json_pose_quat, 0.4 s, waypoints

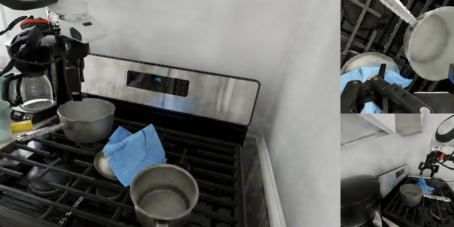R 543 -141 244, 18 16 -97, 74 63 24, 87. Camera 124 -605 474, 83 35 -43, 43 -90 10
{"arm": {"position": [0.543, -0.141, 0.244], "rotation": [0.049, 0.415, 0.902, 0.109], "gripper": 0.087}}

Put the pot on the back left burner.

{"arm": {"position": [0.545, -0.142, 0.239], "rotation": [0.048, 0.413, 0.903, 0.109]}}
